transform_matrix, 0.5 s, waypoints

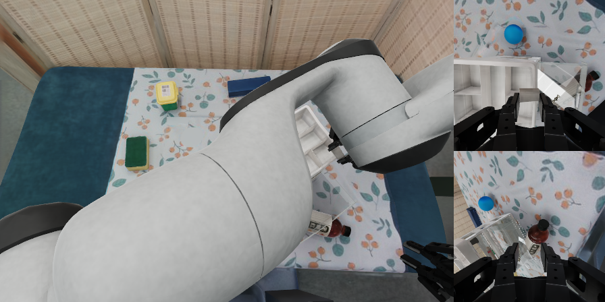R 178 -463 172, 58 47 -66, -76 4 -65, 30. L 397 -298 286, 15 8 -99, -84 -52 -17, 26. Camera 166 -37 845, 40 -1 -91, -4 -100 -1
right matrix: 0.278 -0.763 0.584 0.178 -0.882 0.039 0.470 -0.463 -0.382 -0.645 -0.662 0.172; gripper: 0.030
left matrix: 0.529 -0.835 0.149 0.397 -0.848 -0.523 0.083 -0.298 0.009 -0.171 -0.985 0.286; gripper: 0.026

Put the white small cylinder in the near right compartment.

right matrix: 0.278 -0.763 0.584 0.178 -0.881 0.040 0.471 -0.463 -0.383 -0.645 -0.661 0.172
left matrix: 0.507 -0.847 0.160 0.420 -0.862 -0.499 0.088 -0.287 0.005 -0.182 -0.983 0.272; gripper: 0.000
